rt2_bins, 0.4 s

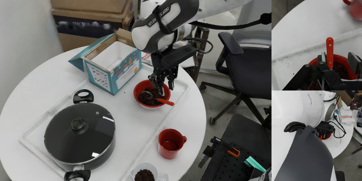R 444 -137 140, -33 10 -94, 29 96 0, 45. Camera 221 381 749, 39 -54 -74, -81 -58 0

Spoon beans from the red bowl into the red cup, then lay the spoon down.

0 128 128 128 127 127 129 128
